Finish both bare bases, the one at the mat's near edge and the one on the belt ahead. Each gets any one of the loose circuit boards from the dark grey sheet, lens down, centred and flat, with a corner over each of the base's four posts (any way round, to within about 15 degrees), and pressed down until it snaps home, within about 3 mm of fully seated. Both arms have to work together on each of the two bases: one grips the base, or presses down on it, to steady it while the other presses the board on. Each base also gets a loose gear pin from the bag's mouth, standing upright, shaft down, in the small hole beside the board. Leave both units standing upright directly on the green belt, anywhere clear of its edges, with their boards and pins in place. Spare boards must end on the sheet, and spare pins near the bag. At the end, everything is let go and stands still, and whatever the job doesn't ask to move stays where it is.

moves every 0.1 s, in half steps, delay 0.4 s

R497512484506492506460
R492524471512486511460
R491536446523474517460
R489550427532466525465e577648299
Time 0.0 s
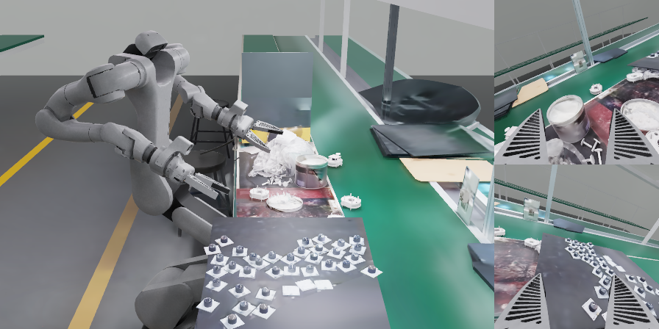C520 R481666631587537467476472407119e339629709 L527664756588536470459530414119e412603851

R491550416537462525474e577614250
R498542416531462523494
R501532436521474516500
R500520453513484512500
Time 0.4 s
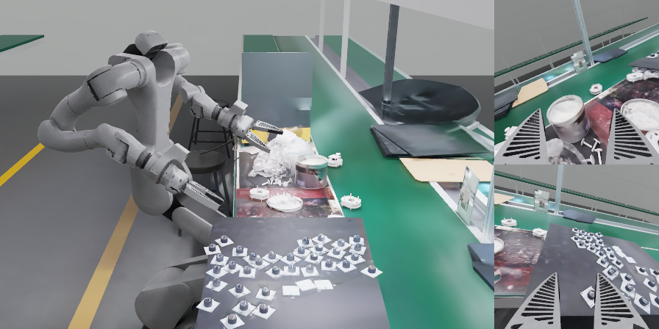C520 R477675624585550484492482402056e345642695 L527664756588536470459530414119e412603851

R500508481506492506500e499478439
R500498489e490482472
R496502495
R499502496
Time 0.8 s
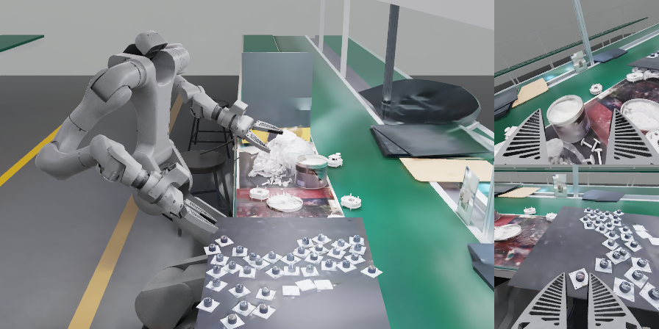C520 R475684611577563514515503401038e355654656 L527664756588536470459530414119e412603851

hold
hold
hold
hold
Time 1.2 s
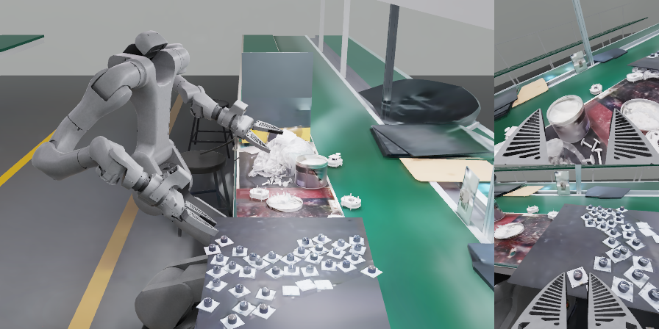C520 R475685609575564517518505402038e355652650 L527664756588536470459530414119e412603851

R509508501
R518516502
R532526508
R540530505e512502487 Le478512493
R536522504e508500487 Le473516490
R525516504 L503498501
R515508505498498501474 L500498500
R508502504497498499474
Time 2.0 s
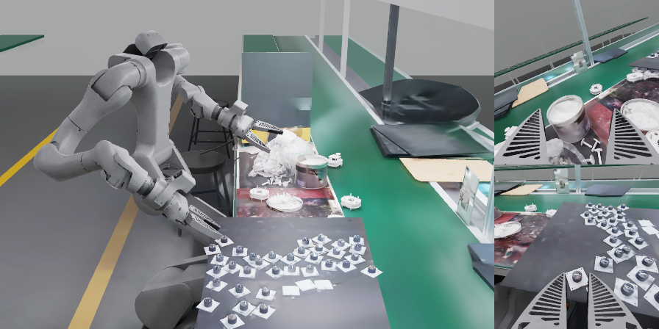C520 R479689610575564517517505402038e357653649 L527665756588536470458530414119e411603851

R503500503499498498488
R501502504500500500495
R499504504501500502495
R501502504501500502495
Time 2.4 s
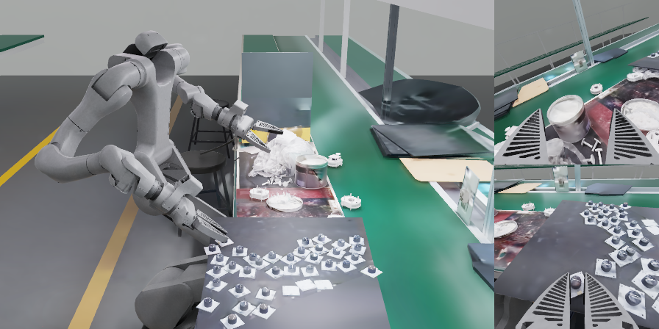C520 R483691610575564516517505402021e358653648 L527664756588536470459529414119e409604851

R501490504504500501505 L500498487493502505460
R503476503510502499500 L500496477486506509460
R506448506523506498500 L504490452472512516462
R509428507532510499500 L504488433458516526487e478530487
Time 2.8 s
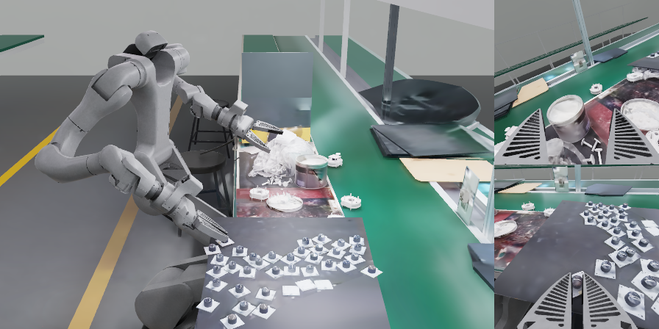C520 R483692610575564516517504402018e358653648 L527664756588536470459530414119e408604850

R530426532542514500500 L509480423451518528494e491546486
R552430558551516499500 L512480426449516529500
R569436573552516498500e557504465 L513480423451518528500
R576444583551516499500e526486459 L514482421451520530500
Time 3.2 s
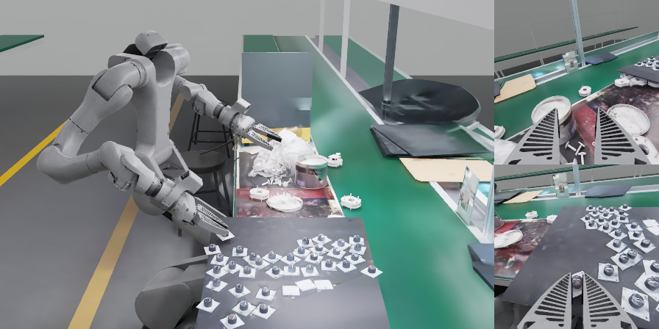C520 R483685612576562521515516402018e362654645 L526664748582540458450512414063e408606850

R576452588556520501500e518490468 L516480420449520531500
R584446606567522504500e533506492 L514480419449520529500
R592438622576524505500e525510504 L514482419451520528500
R599428630582524505500e508508512 L516478420449520529500
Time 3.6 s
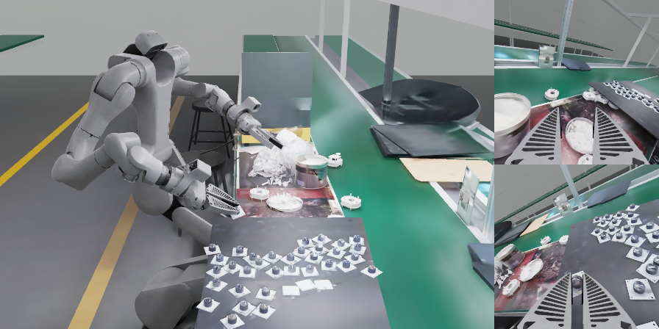C520 R492673623579552533507544411018e374657641 L526661730565536433441468426059e411615848

R604426631587526507500e502512525 L521476421449518529500
R603432627590528508500 L523476422449518529500
R597442616587526512500e512532564 L523474422449518529500
R586450599572522506500 L524474424449518529500
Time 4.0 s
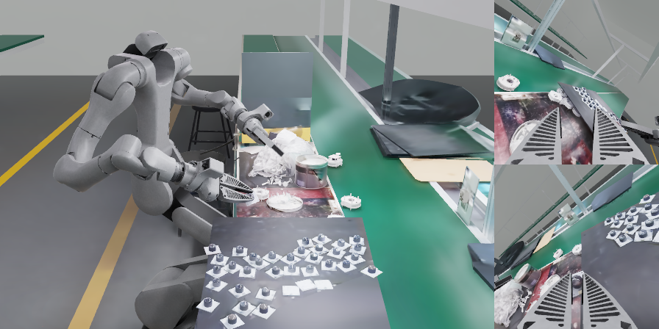C520 R504667636582542539502565424018e376657640 L525658712546521413444431454059e426626845

R564456566547518500500 L523474432454516527500
R549458553535512498500 L523474441461514522500
R534468535523508498500 L520480461473508514500
R522478520515506499500 L517486477482504509500
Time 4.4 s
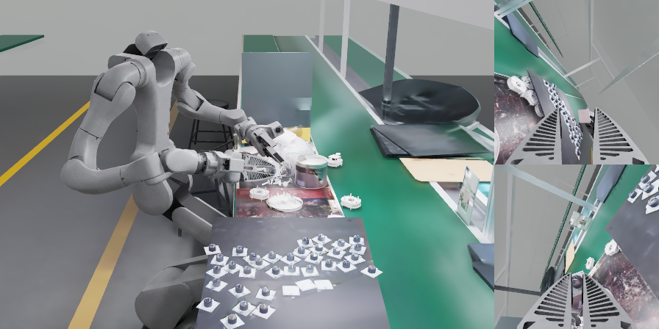C520 R521656659587524543491594466018e378661648 L525656695530495405459409491059e442639837

R510488509508502497500 L509492490491502505500
R503494503 L508498499
L505500502
L505500502
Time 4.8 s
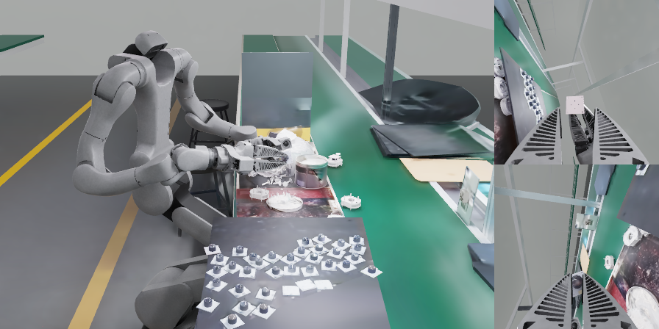C520 R530650669590515541489599489018e381665659 L527652684523477406472405516059e451648825

L505500502
L505500502
L503502503
hold
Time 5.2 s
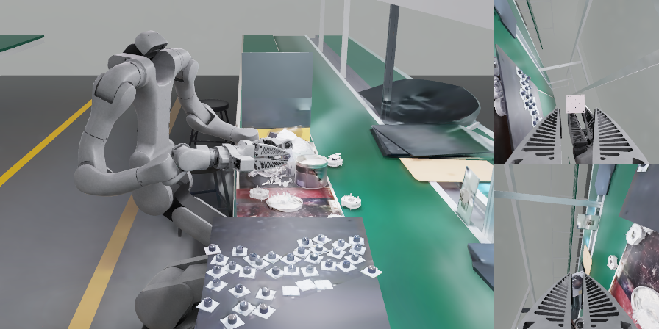C520 R531649670591513540490599491018e381666661 L528652683523475406473406519059e453650823

hold
L510498492499500503500
L517498483499502504500
L515494469
L512488462
L509486461
L511486464
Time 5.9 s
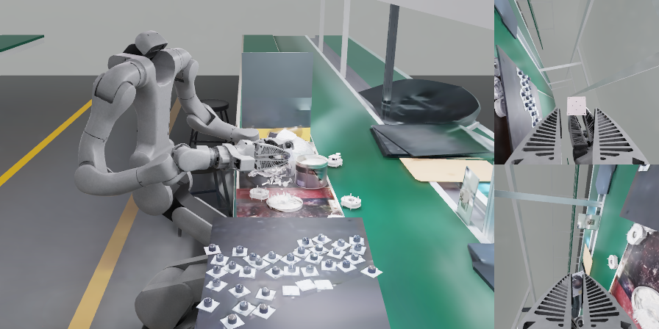C520 R531649670591513540490599491018e382666661 L529652682523475406475405519059e454650822

L510492473
L507494483
L503500490502500499472
L501502496502500499472
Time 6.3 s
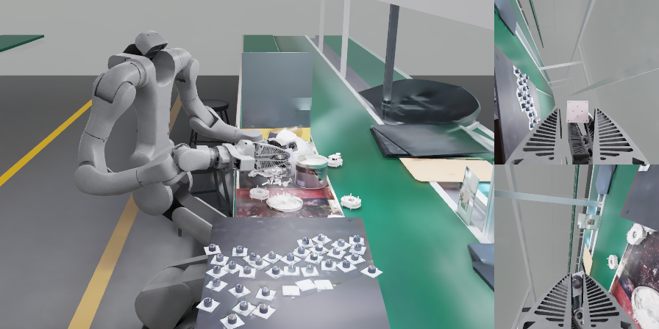C520 R531649670591513540490599491018e382666661 L531650676522475406476405520059e457652818

L499502498500500500488
L499500498500500500492
L499500498500500500492
L499500498500500500492
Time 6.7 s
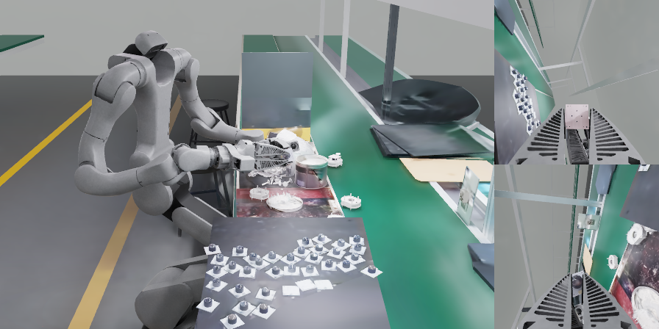C520 R531649670591513540490599491018e382666661 L532649673523475406476405520042e458653816

R500500500498500501514
R500500500498500501514
R500500500500500500510
hold
hold
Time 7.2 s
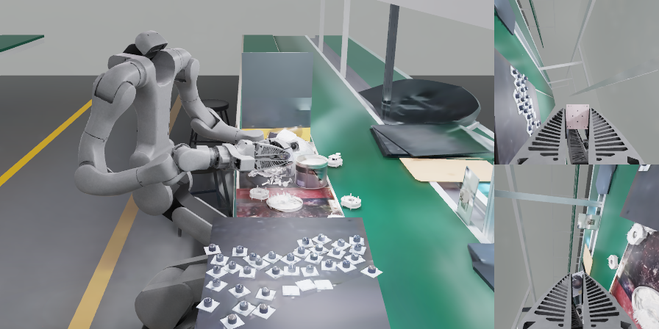C520 R531649670591513540490599491018e382666661 L532649673523475406476405520040e458653816

hold
hold
R498498494
R495498487
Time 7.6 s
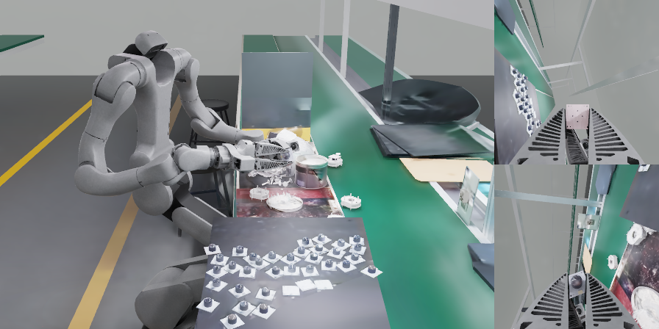C520 R531649670591513540490599491030e382666660 L532649672523475406476405520040e458653816

R491496469
R488496455
R508518476483496500500 L501502508504504492490
R532538501467492497500 L504506518508508487490
R552548532457488494500 L510514539519516470490
R559552547455486493500 L516516556525524457490
R561550553455486493500 L522516569529528451490
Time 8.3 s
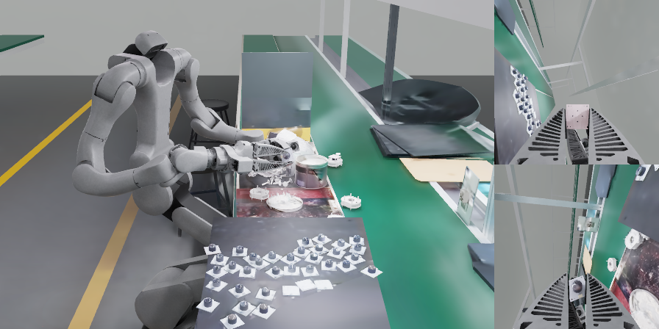C520 R530649664591514540490599489030e382665657 L532649673522475406476405520040e460652816

R562550550453488493500 L524518572531530451490
R565548551452488491540 L526518573531530449490
R564548549454486491540 L531514574531528449490
R565548547455488493540 L531508574530528447490
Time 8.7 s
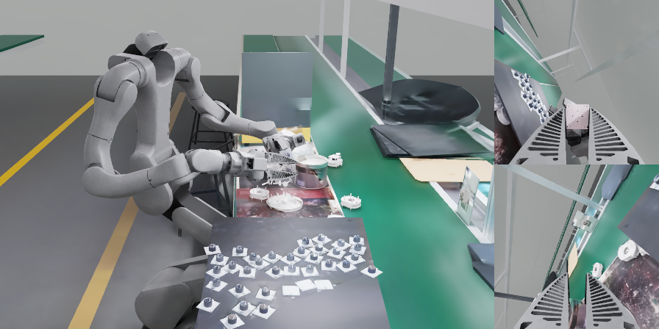C520 R540661670588524541495591459030e391665653 L533652680504484401457411513040e470643820

R567548544455488493529 L531506574530528447490
R569546545454488491518 L532506573530528447490
R570548543452488491506 L532504573528528448490
R569546545452488491500 L530504572528530448490
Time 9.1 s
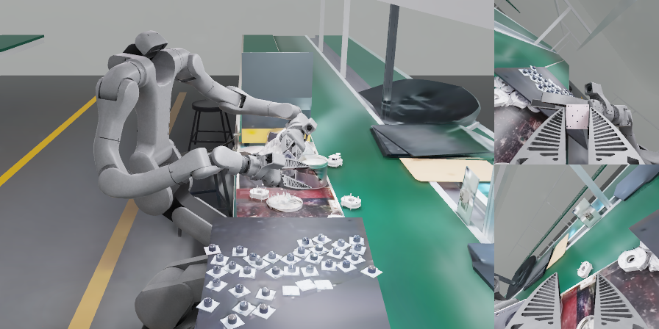C520 R552673682585534540504571430071e401665651 L535657694480508402430429508040e485626823

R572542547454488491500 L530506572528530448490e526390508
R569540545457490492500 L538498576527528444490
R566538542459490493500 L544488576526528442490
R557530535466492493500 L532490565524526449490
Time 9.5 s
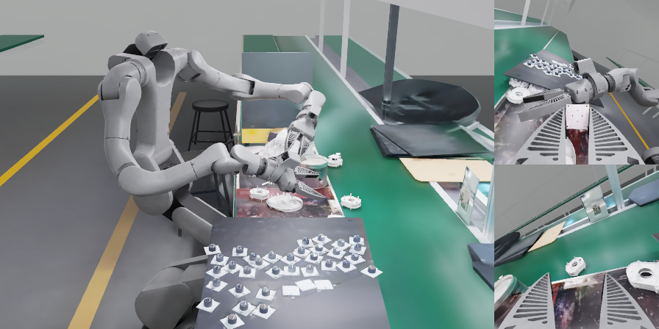C520 R562685691584542535513547413093e411664651 L538661707469534411413453512040e492614823

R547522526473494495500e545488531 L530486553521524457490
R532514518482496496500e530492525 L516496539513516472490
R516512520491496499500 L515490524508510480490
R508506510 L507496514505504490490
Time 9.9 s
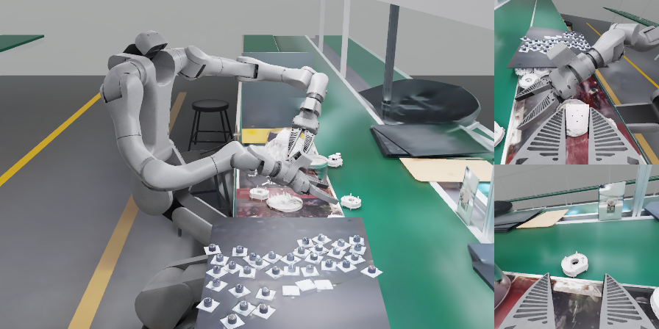C520 R576697701583549527523513404093e426661654 L543667722470565431405485527040e496594824

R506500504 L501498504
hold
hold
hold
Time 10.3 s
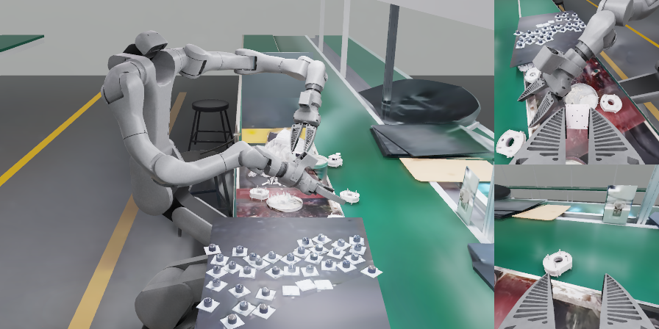C520 R581700704584550523526501403093e431659658 L546666729476576440407499536040e495587826

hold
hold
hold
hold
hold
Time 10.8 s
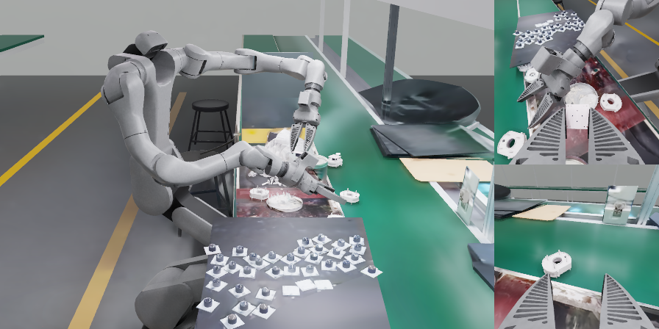C520 R582700705584550523526501403093e432659658 L545666729476577440407500537040e494587827

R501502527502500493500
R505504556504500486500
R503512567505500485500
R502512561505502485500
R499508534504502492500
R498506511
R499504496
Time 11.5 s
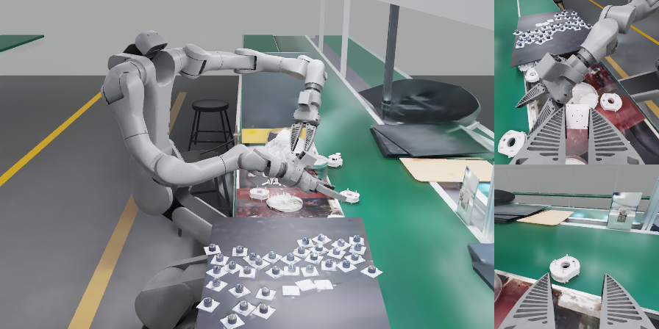C520 R583700712587544524527500404093e430660661 L546666729477577440407500536040e494587827

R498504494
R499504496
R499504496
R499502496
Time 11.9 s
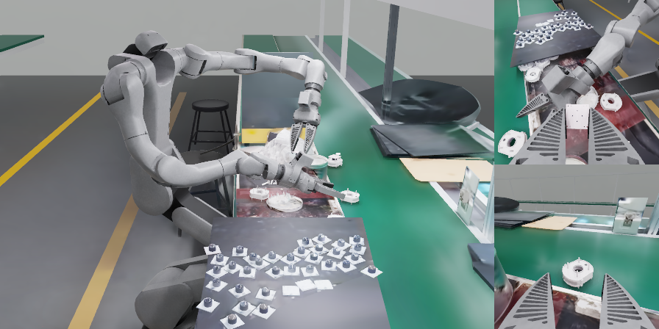C520 R583700718589539525527500404093e429661665 L546666729477577440407500536040e494587827

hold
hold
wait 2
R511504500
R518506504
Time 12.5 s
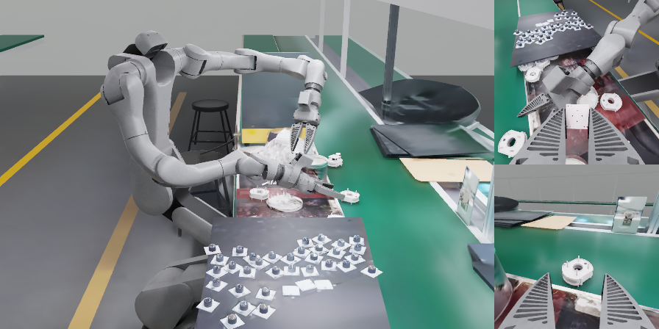C520 R583701718589539524526500404093e429661666 L546666729477577440407500536040e494587827

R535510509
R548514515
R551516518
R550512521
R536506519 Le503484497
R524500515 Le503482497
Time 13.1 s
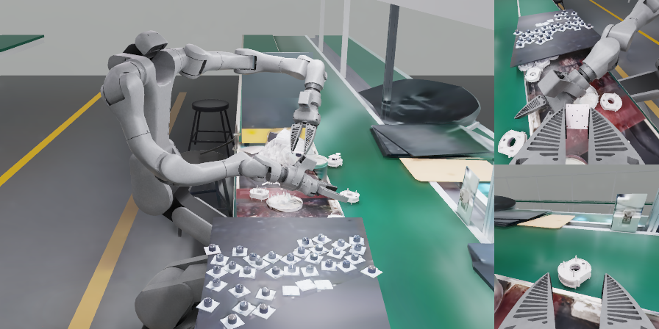C520 R587704718589540524525501403093e432659668 L546666729477577440407500536040e494587827

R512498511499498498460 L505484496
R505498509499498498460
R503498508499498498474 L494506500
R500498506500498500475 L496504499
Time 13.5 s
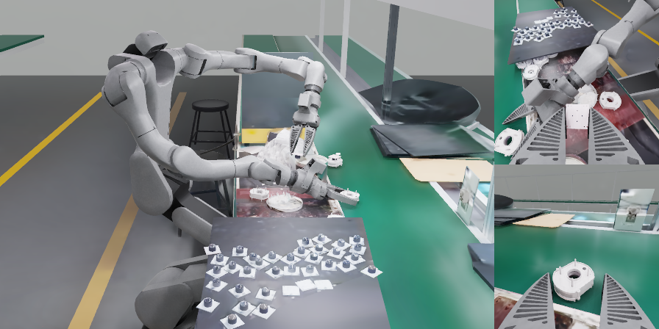C520 R595707720589540523525501403093e439655674 L546667730477577441407499536040e495586826

R500498506500498500475
R500498506500498500475
R497488503500496500490 L504500494500498500490
R492478501500492500490 L506500487503494501490
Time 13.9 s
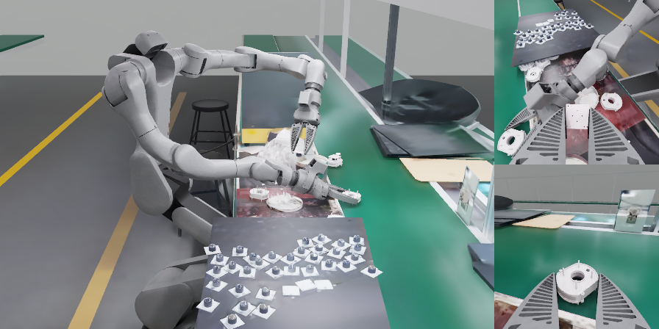C520 R596707720589539524525501403074e441654675 L546666729477577440407500536040e495585826

R478454493500484500490 L515500471506488500490
R467438486500478500490 L520498455510486499490
R437436467498472501490 L523498445512484498490
R408444456498466501490e446512390 L528498441512482498490
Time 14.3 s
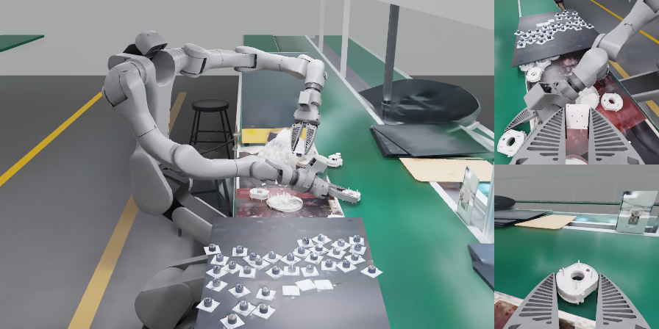C520 R596706721589539526528501404074e440655673 L547666729478577440406500535040e495584826

R390458448498464501490e433506390 L528504441512480498490
R381474451498464501490 L526508442511480496490
R397480456498470501490 L521514450511484496490e530488458
R416478460498476501490 L514516457510488499490e526490459
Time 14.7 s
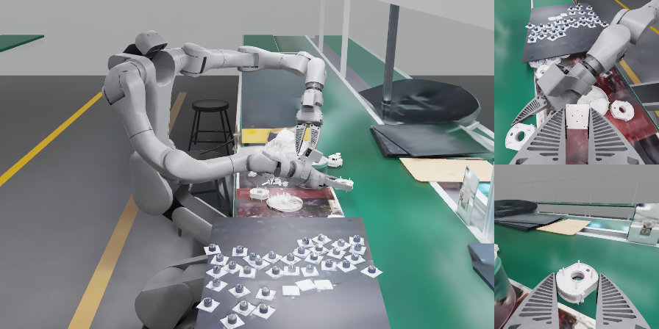C520 R589695721584538539542501409074e437656660 L550666722484580442403499526040e498584823

R444482473500484500490 L513506470506492498490
R465488480500490500490 L508506480504494499490
R484494491 L504504492
R496494495 L501500496
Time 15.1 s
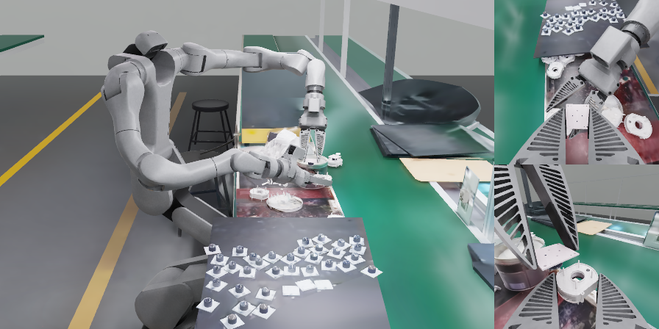C520 R565686712570539560565501424074e425655639 L556668710494585448401499511040e504583815

R499494498
R500494500
hold
hold
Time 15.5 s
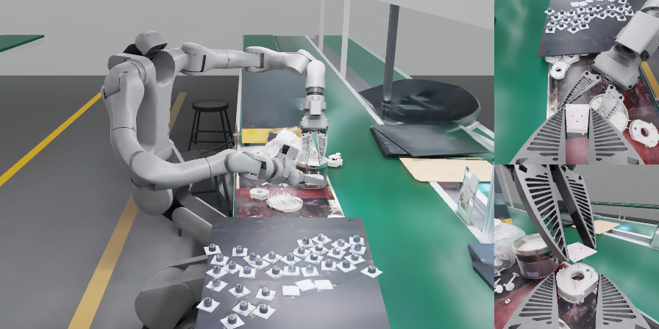C520 R559685709566540564570501428074e421653633 L557669707496586450400500508040e506582812

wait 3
L504508501
L507518502501498496490
L504528501
L496532501
L494522502
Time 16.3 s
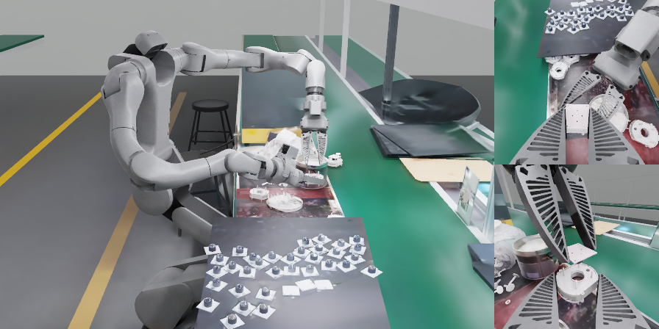C520 R559684709566539564570501428074e421653633 L557669707496586450400500508040e506582812

L497520503
L497520503
L497522503
L497520503
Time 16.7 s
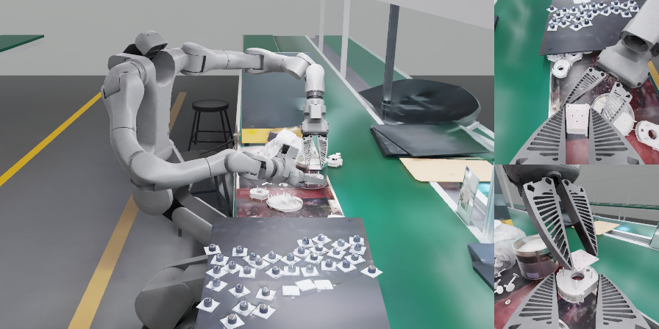C520 R559684709566539564570501428074e421653633 L559673707498587450400502507040e506584812

L499516504
L501516504
L501520504
R499496503 L501522504
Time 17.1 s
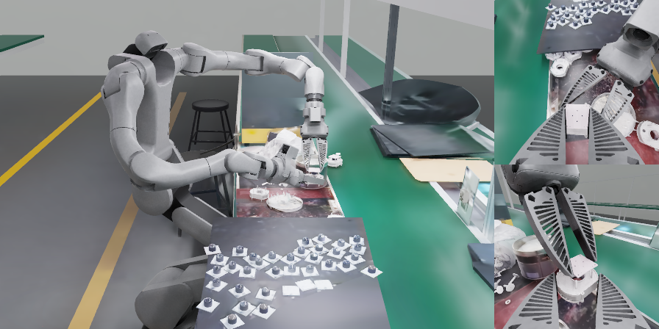C520 R559685709566539564570501428074e421653633 L558675706498586450400502507040e506585812

R499498503 L499516503
L501510502
L501508502
L501506502
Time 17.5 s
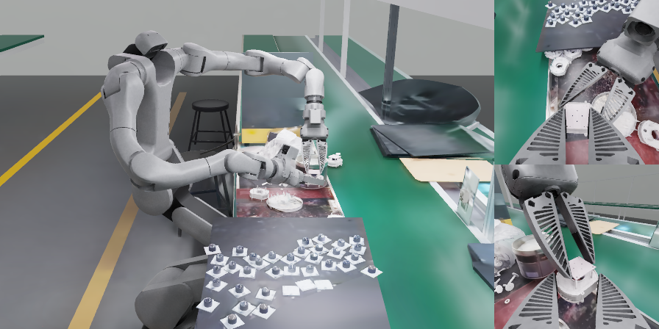C520 R559685709566539564569501428074e421653633 L558677707498586450400502507040e506586812

L501506502
L501506502
L501506502
L501506502
L501506502
L501506502502500499520
L501506502502500499520
L501508502502502499514
L501504504
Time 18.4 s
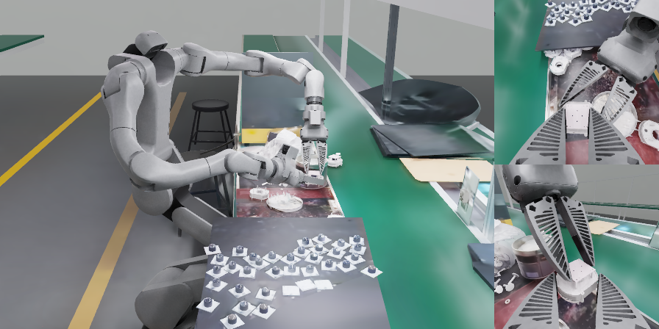C520 R559685709566539564569501428074e421653633 L558678707498586450400501506040e506586812

hold
hold
hold
L499490504
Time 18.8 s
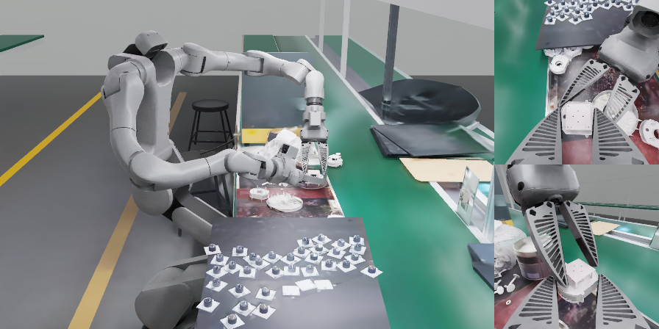C520 R559684709566539565570501428074e421653633 L558679707498587450400502507057e506586811

L500478506
L499456515
L499440522500498500500
L472462559509482495500
L442494595518468490500
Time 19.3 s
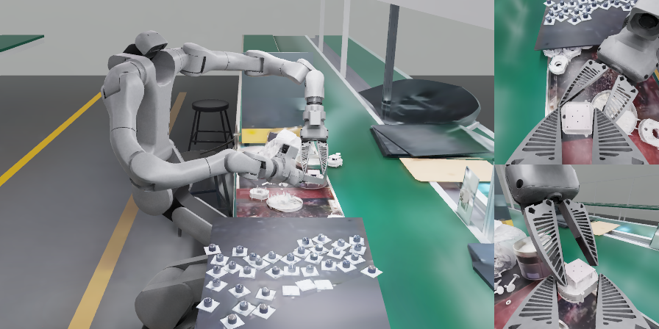C520 R559684709566539565570501428074e421653633 L558678707498587450400501507057e506586812

R508492504499500498490 L425532618524464491479
R515482507499502496490 L424552620525464493479
R533464514500504494490 L423574612525464493492
R542450523500504494490 L426590609527464492500
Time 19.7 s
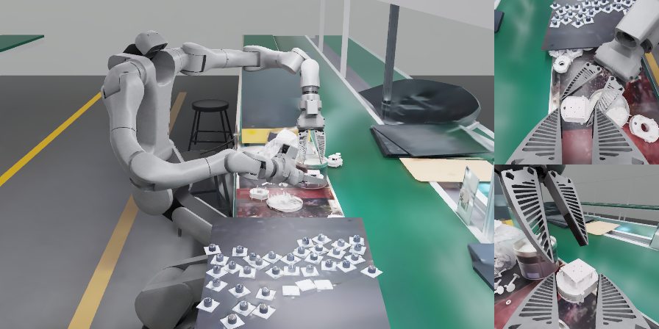C520 R559684709566539565570501428074e421653633 L557670712502588452400503503057e503582816

R545446524499502492490 L434588600524466491500
R544450523499502492490 L438584601524466491500e484512514
R533464516 L444572588521470493500
R521474512 L456554567517476494500
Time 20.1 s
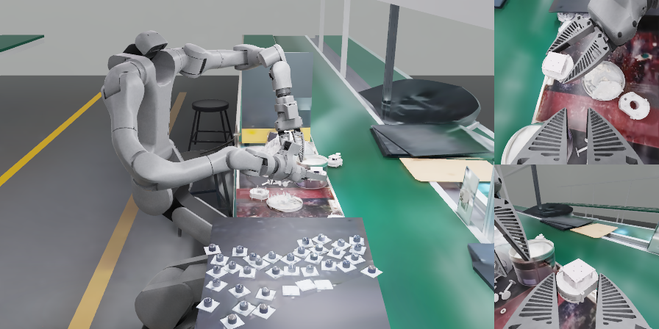C520 R562680711568537563568499427074e424653634 L543678734519593469403512477035e492583828

R512488504 L474530539510486499500
R507496502 L489508512
hold
hold
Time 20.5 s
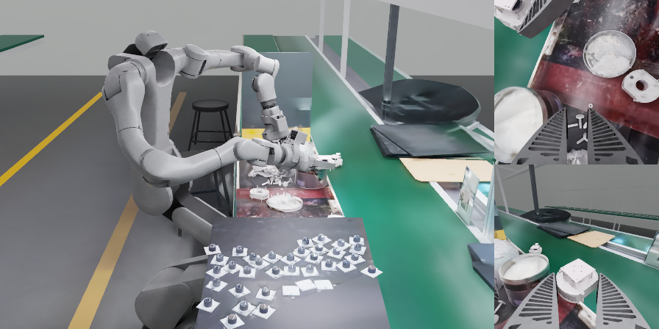C520 R569672715570535562567497426074e430652637 L535690747528595484409520463035e490584830

hold
hold
L505516496500500500493
L508534493500500500493
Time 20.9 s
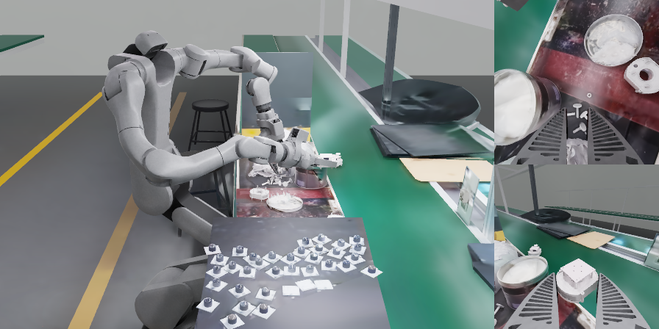C520 R570671716570535562567496426074e431652638 L532693750528595488411521460035e490586831

L512544492
L508548493
L503530497
L497512499
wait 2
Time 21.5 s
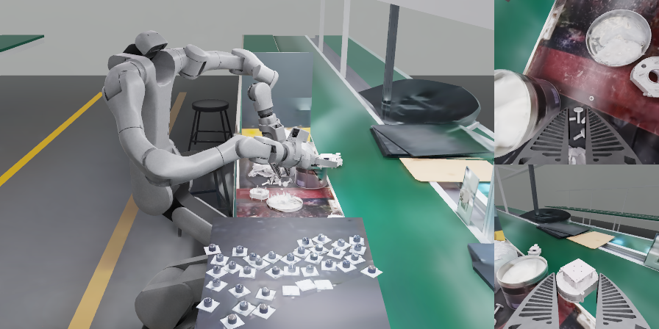C520 R571671716570535562567496426074e431652638 L535699749529595488411522460028e491588829

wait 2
L506512498
L510522499
L504518499
L497508499
L501508497
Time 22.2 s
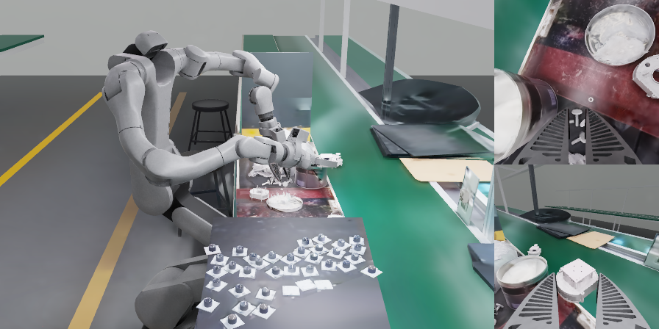C520 R571671716570535562567496426074e431652638 L535701749528595488411521460028e492590829

L504516499
L502512499
L497506499
L497502499500498500483
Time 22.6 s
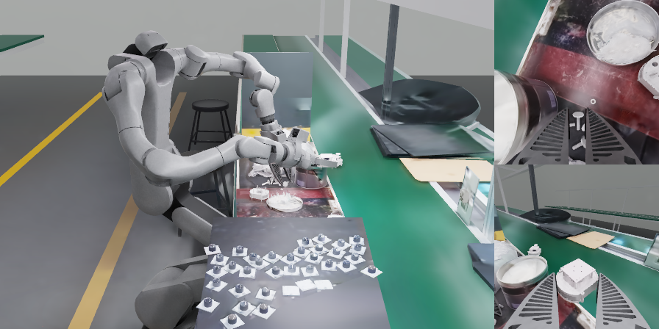C520 R571671716570535562567496426074e431652638 L536704748528595488411521460028e493591828

L498502501500498500483
L496502499500500500493
L496502499500500500495
L496502499500500500495
